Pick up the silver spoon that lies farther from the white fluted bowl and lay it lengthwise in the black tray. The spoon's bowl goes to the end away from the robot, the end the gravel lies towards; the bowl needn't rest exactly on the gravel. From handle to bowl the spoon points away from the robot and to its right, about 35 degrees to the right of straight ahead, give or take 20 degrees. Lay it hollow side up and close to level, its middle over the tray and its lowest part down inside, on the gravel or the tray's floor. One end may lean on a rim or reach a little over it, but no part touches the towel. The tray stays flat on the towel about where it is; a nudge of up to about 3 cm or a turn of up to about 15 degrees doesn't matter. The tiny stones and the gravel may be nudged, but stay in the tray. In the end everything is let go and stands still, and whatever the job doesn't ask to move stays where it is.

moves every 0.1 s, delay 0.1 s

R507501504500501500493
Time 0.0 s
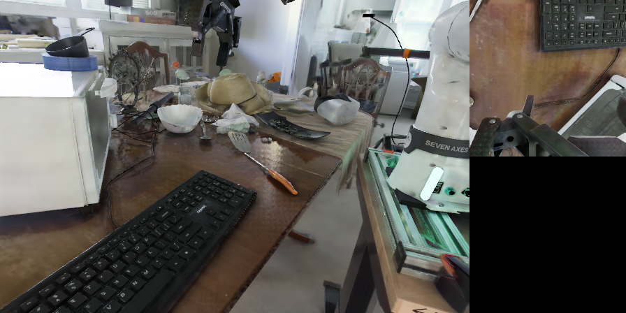C524 R488518388485597480454475415089e609410385

R514501508501501499493
R527502516501502499494
R537500523502503499500
R538498524502503499500
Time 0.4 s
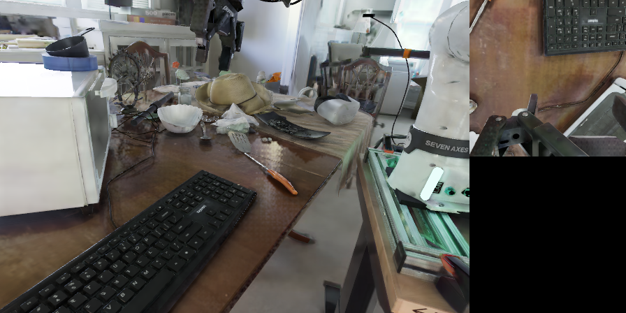C524 R491519389486597480453475416082e610410385

R543496526503503499500
R546496527503502499500
R550497529503502498500
R543497524502501499500
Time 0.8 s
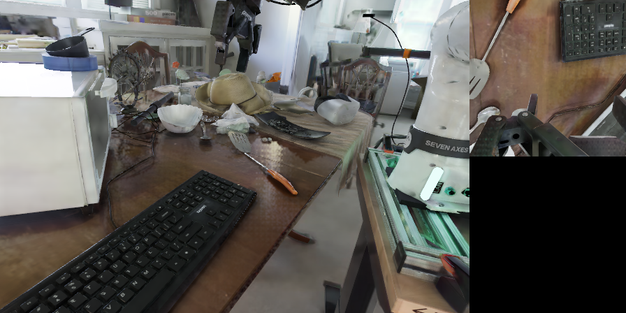C524 R500520396486597482448477417082e618411384

R543496525502501498493
R543496528503501498493
R546497532503502498494
R539497527502501498500
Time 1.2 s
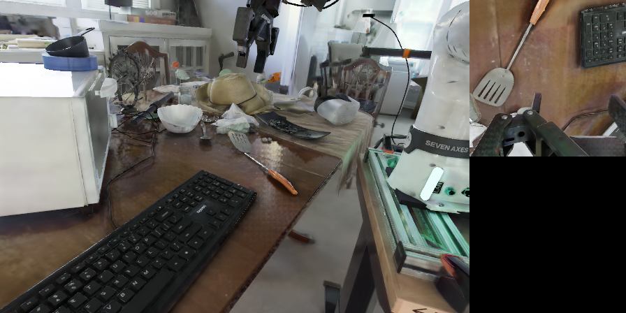C524 R510521403487598484445479419075e626412382

R539496528502501498500
R538496531502501498500
R541496535503502498500
R534496529502501498500
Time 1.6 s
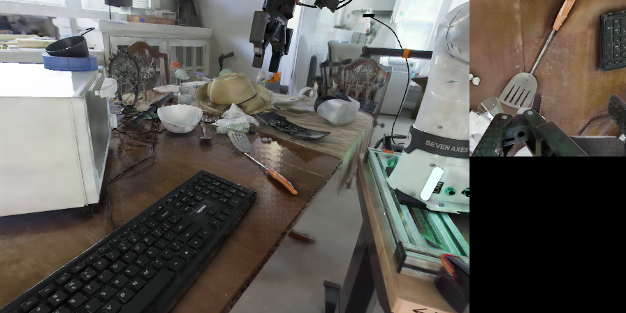C524 R519521412488598486442481420075e632413380

R534496531502501498493
R533495533502501498493
R535496539502501498494
R530496532
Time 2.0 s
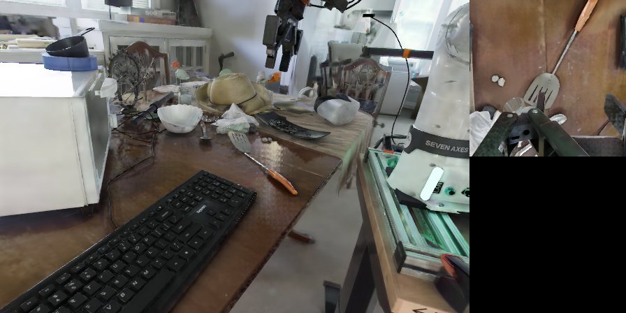C524 R527521421489599488440484422068e635414378

R529495534502501498500
R528495536502502497500
R529494541502502497500
R524494534502501497500
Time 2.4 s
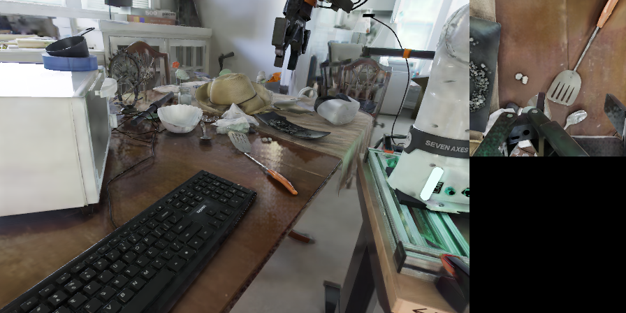C524 R533521431490599490437486424068e636415377

R521492537501501497490
R519492541501501496490
R519492547501502496491
R516494541501501496500
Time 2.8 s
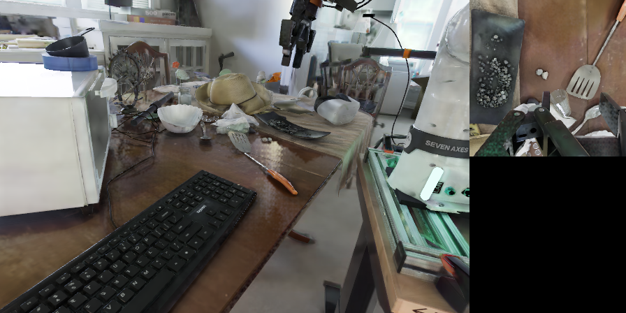C524 R539520441490599492434488425057e635414377

R514495543501501495500
R513495545501501495500
R513494550501501495500
R511495543500501495500
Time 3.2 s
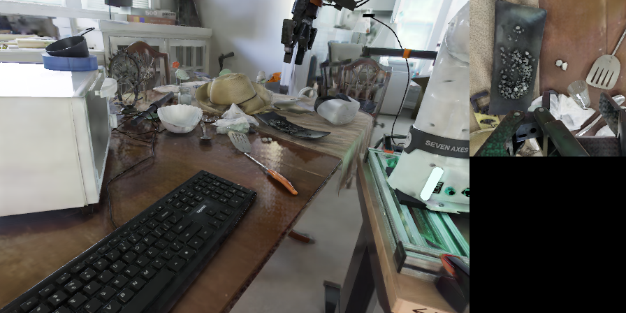C524 R542519453491599495432490427058e631413379

R510494545500501495500
R508494547500501495500
R508493552501501495500
R508494543500500495500
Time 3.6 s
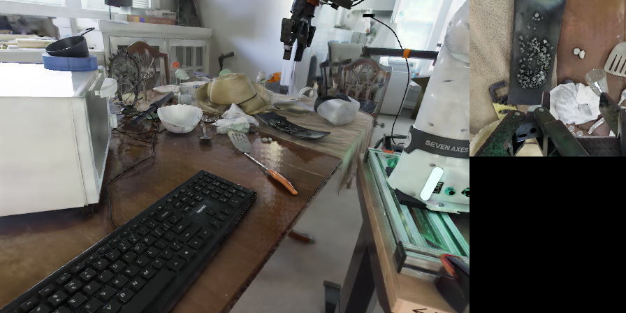C524 R543518465492600496430492429058e625412384

R508495545500500495491
R508494547500501495491
R508493552501501495493
R508494544500500495500
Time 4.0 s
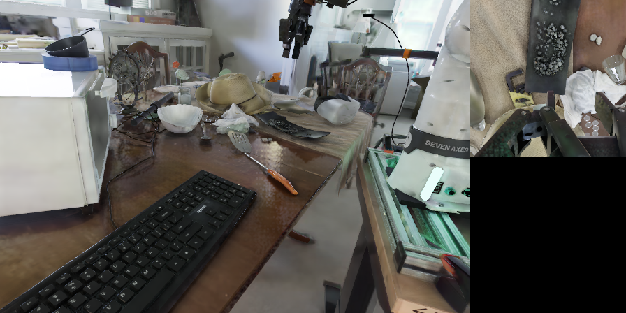C524 R544517476494600497428494431048e619411389

R507494545500500495500
R507494547500501495500
R507493549500501496500
R507494542499501496500
